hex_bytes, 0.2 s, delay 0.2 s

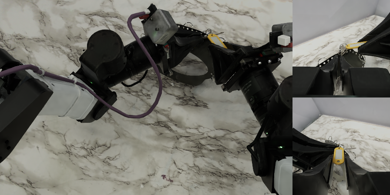R 141 627 361, -36 2 93, 89 30 33, 21. L 99 651 397, 89 -11 45, 45 -3 -89, 2. Camera 755, 0 92 38, 100 0 0

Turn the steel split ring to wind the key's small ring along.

8018047FB800800800FFF8027F980380280F80CFFF
